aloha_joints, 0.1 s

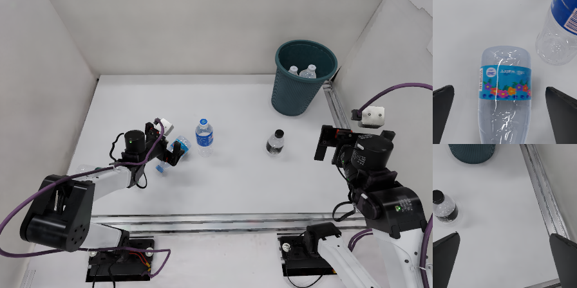R joints 8 38 61 -48 23 2, 214 -335 312, 89 -26 -37, -23 -96 14, 93. L joints -15 84 30 29 22 11, 358 160 89, 72 -56 -40, -62 -79 0, 94. Camera -108 11 854, 52 -2 -86, -2 -100 1
[-0.254, 1.473, 0.525, 0.502, 0.392, 0.185, 1.00, 0.148, 0.661, 1.072, -0.841, 0.408, 0.043, 0.99]

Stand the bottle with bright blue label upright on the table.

[-0.254, 1.473, 0.525, 0.502, 0.392, 0.185, 1.00, 0.078, 0.628, 1.107, -0.828, 0.345, 0.008, 0.99]
